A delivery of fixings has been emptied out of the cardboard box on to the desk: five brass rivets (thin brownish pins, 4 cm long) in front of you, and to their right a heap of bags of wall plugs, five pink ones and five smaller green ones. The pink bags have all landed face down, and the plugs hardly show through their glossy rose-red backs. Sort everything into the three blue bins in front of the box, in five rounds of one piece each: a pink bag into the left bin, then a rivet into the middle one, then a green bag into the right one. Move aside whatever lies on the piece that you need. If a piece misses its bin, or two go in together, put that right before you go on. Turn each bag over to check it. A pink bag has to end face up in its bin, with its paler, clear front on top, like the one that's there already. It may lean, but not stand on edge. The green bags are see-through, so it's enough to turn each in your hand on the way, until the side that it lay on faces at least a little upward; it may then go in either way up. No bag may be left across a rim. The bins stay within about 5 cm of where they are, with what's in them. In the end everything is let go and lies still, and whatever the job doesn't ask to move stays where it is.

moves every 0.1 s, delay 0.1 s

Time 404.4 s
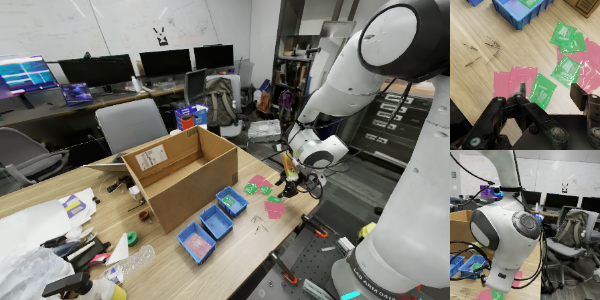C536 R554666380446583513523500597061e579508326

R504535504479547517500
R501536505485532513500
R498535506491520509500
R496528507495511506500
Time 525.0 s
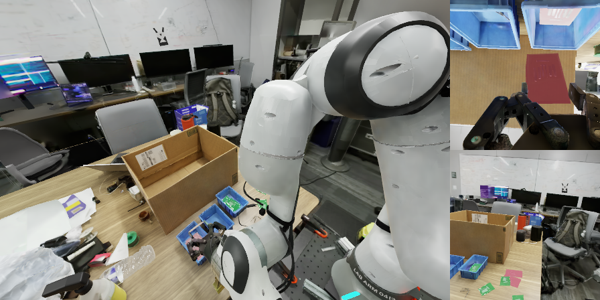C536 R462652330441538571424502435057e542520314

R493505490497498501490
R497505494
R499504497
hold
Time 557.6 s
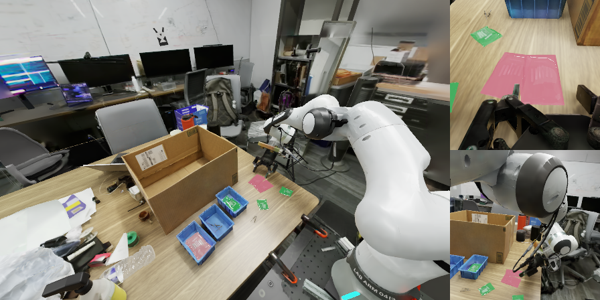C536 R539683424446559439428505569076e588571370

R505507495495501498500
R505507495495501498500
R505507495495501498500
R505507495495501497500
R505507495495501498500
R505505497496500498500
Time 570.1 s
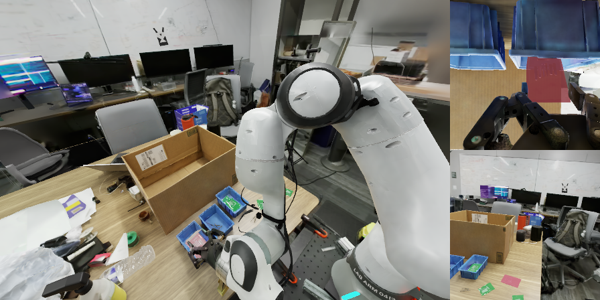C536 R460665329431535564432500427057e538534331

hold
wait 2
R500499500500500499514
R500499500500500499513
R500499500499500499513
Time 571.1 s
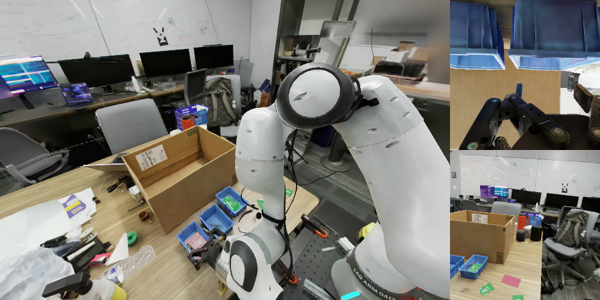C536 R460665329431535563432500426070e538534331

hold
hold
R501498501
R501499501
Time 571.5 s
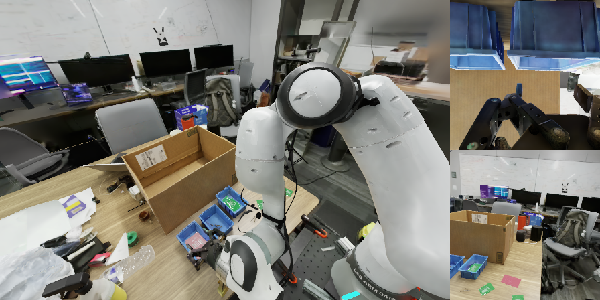C536 R460664329431536563433500426070e538534331

R505495499
R509491497
R518485495494502496500
R526479495488504493500e542465506
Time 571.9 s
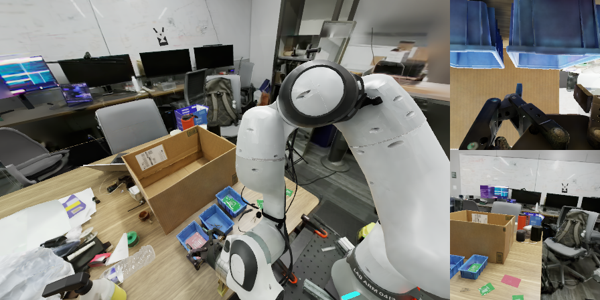C536 R461663327432540562432499427070e543530331

R534480502480506488500e561455509
R541483512476508484500
R543490520471511479500
R542494522469514477500
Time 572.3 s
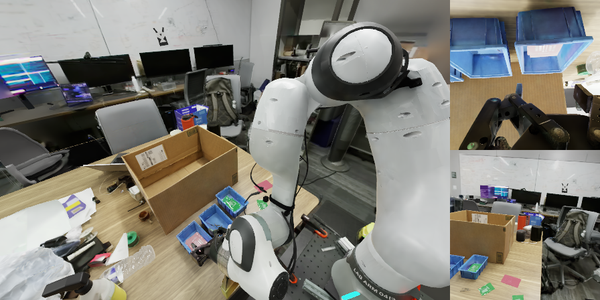C536 R472661329447567552424491435070e557520332

R534495518469516477500e545476496
R525495515470517478500e531486499
R517497511473517479500
R514499510475516480500
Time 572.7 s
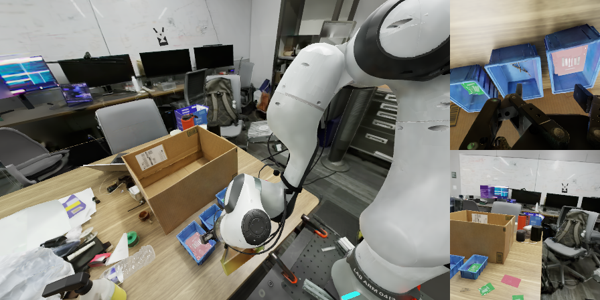C536 R481660333475591534411493455070e568514331

R515502509476518479500
R519504509476520477500
R524506510475525475500
R528508510474529471500
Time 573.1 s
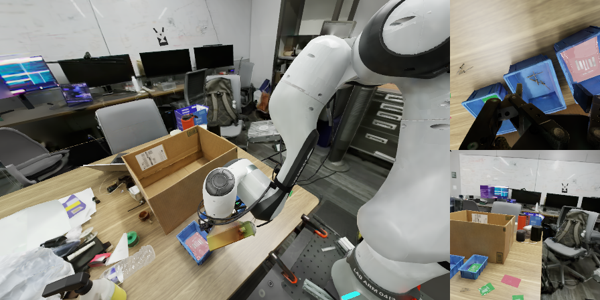C536 R487658337502599515402505480070e571515334

R533511510477536473500
R536512509480542475500e498529535
R542514512489547487500e508511517
R548515517498550496500
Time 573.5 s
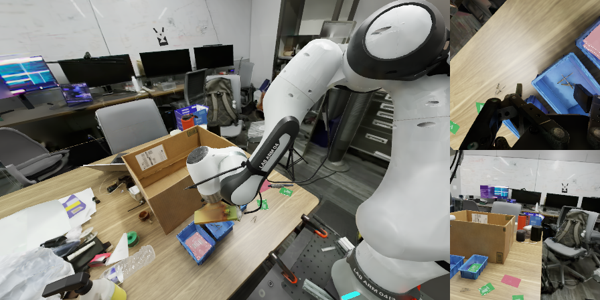C536 R494659342520598495403521514070e573517338

R557515522506548506500
R565514526511545513500
R564516522511535512500
R560519517511525508500e509480473
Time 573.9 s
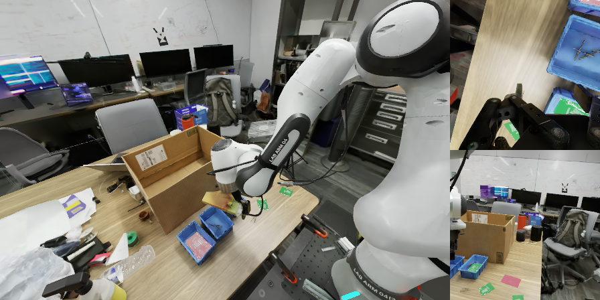C536 R508664352503600495421505561070e580514336

R543520507507515504500e499492487
R528520500504508501500
R515514497502504499500
R509510495
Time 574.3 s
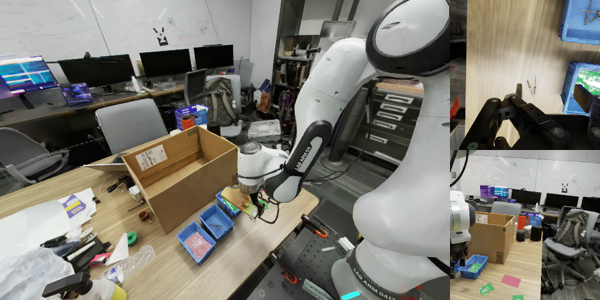C536 R515668354498600499428499569070e581512333

R507508495
R508507495
R509507496500499497500
R509507496500499497500
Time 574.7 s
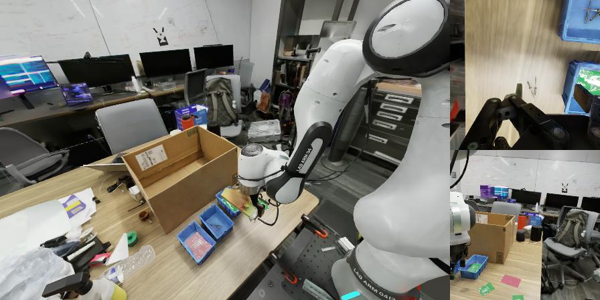C536 R516669354498600500428499569070e580512333

R508506495
R506505496
R503504497
R502503499
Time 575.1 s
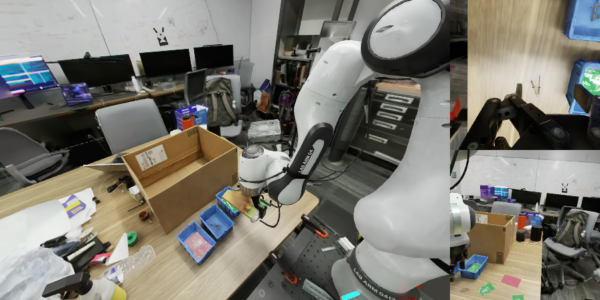C536 R517670353499600500428499569070e580512333

R501502500
hold
hold
hold
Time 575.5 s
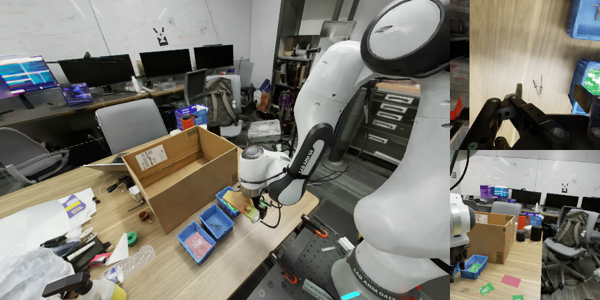C536 R518670353500600500428500569070e580512333

R498500501
R498500501
R498500501
hold
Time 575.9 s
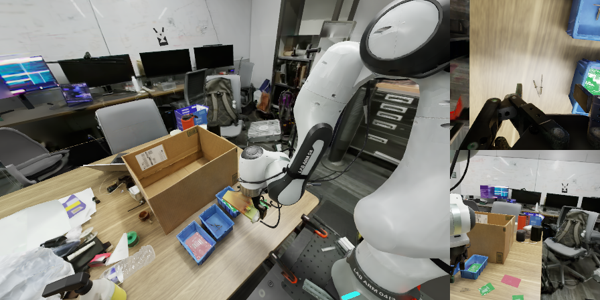C536 R517670353500600500428500569070e580512334

hold
hold
hold
hold
R500501500500500500460
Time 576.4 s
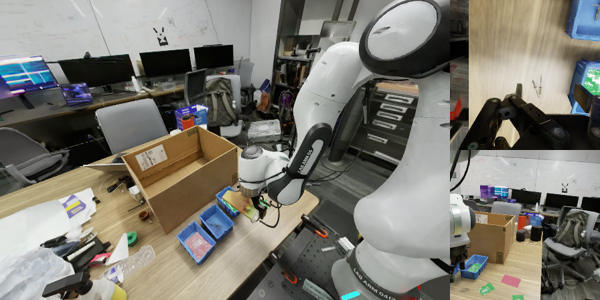C536 R517670353500600500428500569070e580513334

R500502499500500500460
R500505499500500500460
R500508500500500500460
R500509500500501500466
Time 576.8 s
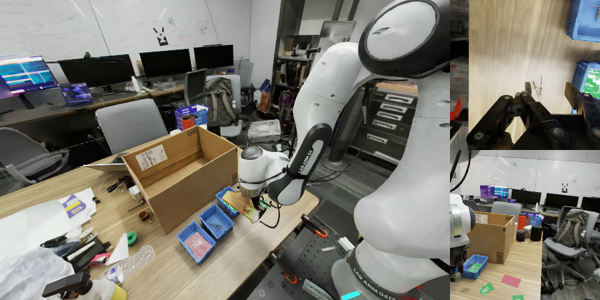C536 R517671353500600500427500569034e580513335

R500511501500501500476
R500511501500501500486
R499511501500501501495
R499511501
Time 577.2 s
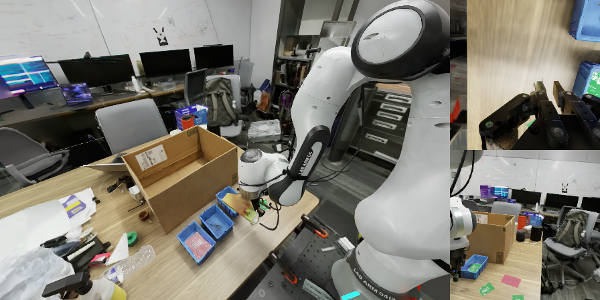C536 R517674353501600500427501569014e579515337

R499511500
R498510500
R497510500
R497510500
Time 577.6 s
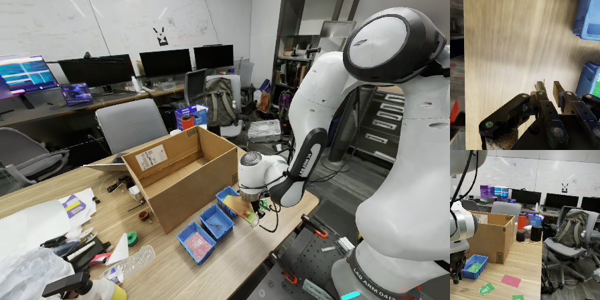C536 R518676353502600500427501569014e578517339

R497510499
R497510499
R496511499
R496510499
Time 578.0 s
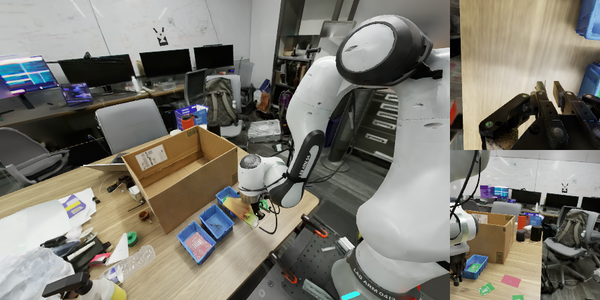C536 R518680353502600501427501569014e576519342

R496510498499501503500
R496510498499501503500
R495509498498501503500
R495510498498501503500
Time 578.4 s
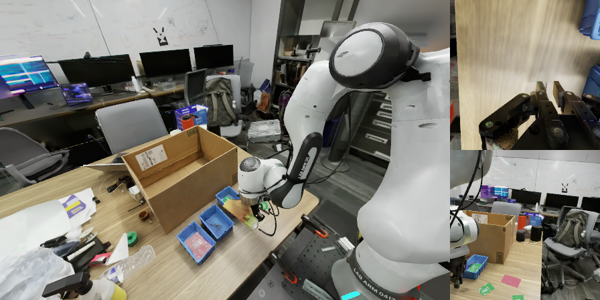C536 R518682353503600501427502569014e575521344

R495510498499501503500e490507504
R496508498499501503500e490505502
R496506498499501503500
R495504498499501503500
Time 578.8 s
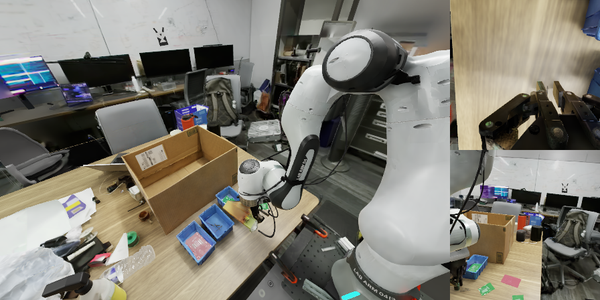C536 R518685353503600500428502569014e573523345

R496503499499501503500
R496502499499501503500
R497501498499501503500
R497500498499501504500
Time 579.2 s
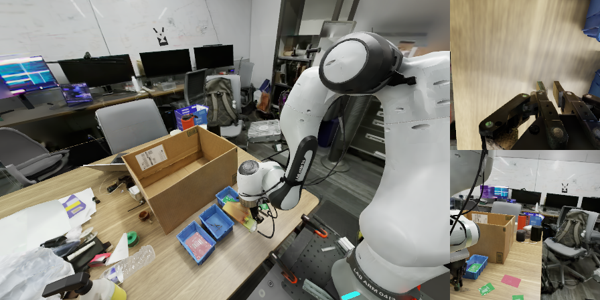C536 R518685353503600500428502569014e572524345

R497500498499500504500
R497500498499500503500
R498500498
R499500497
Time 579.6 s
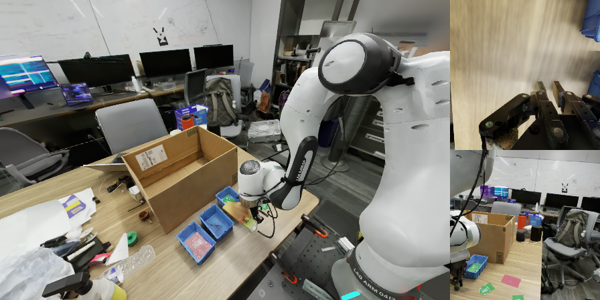C536 R517686353501600500428501569014e572524345

R500499498
hold
hold
hold
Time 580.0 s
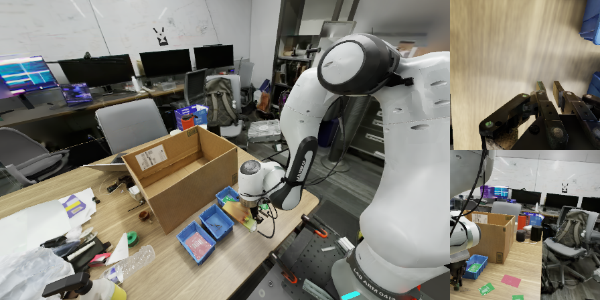C536 R517686353500600500428501569014e572524345

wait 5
R501499502
R502499503
R505499506
R507499508
R509498510
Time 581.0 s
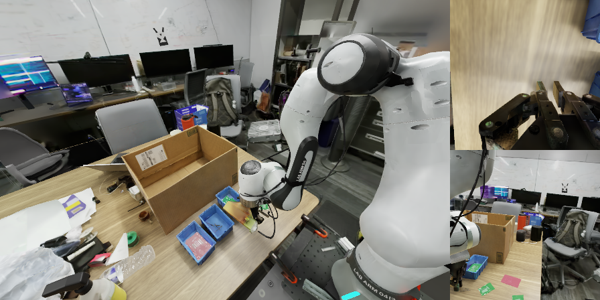C536 R518686353501600499428501570014e572524346

R510498511
R510498512
R510498512
R509498511
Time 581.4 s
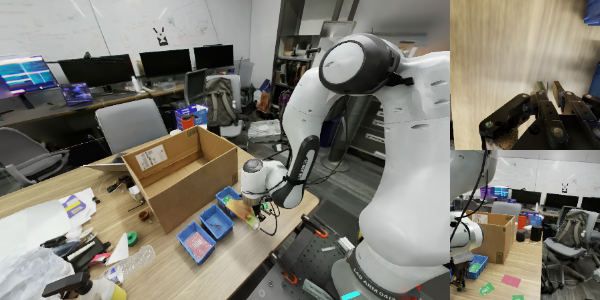C536 R521686356501600500429501570014e574524346

R509497510
R506497507
R504497504
R502498502
